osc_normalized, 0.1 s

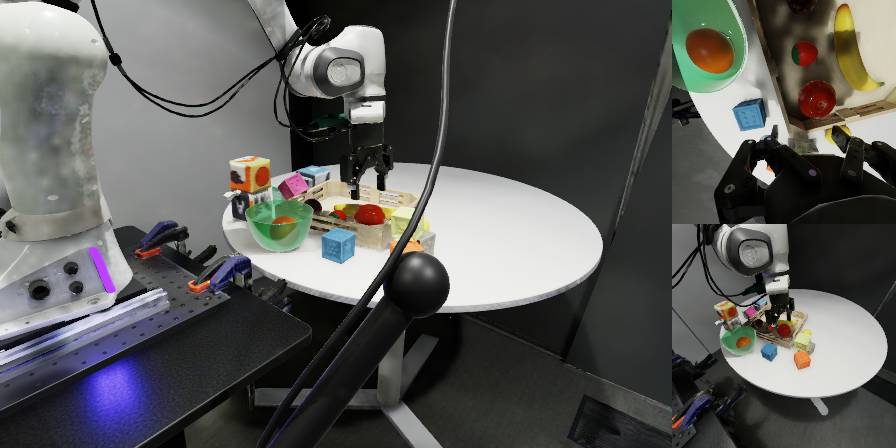R 570 -117 118, 2 -7 -100, 100 -9 3, 78. Camera -168 -680 437, 69 62 -39, 67 -74 0

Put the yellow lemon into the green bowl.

[0.062, -0.049, -0.002, 0.009, 0.002, -0.025, -0.84]
